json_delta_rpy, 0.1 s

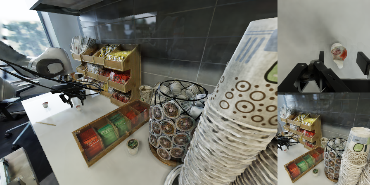R 451 169 39, 1 0 -100, -82 57 -1, 60. Camera 251 -486 414, 70 53 -47, 59 -81 -2

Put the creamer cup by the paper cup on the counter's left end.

{"arm": {"position": {"x": -0.2, "y": -0.2, "z": -2.3}}}
